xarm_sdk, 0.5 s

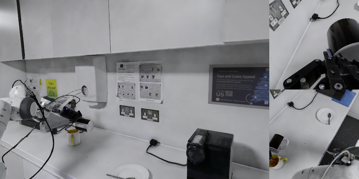R 688 265 170, 43 -82 -38, -89 -30 -35, 7. Camera -94 -778 562, 80 59 -13, 59 -81 -2
arm.set_servo_cartesian([687.6, 264.6, 170.2, -137.0, -59.1, -110.0])
arm.set_gripper_position(69)

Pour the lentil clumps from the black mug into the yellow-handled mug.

arm.set_servo_cartesian([688.5, 226.5, 171.9, -156.8, -37.4, -102.6])
arm.set_gripper_position(0)
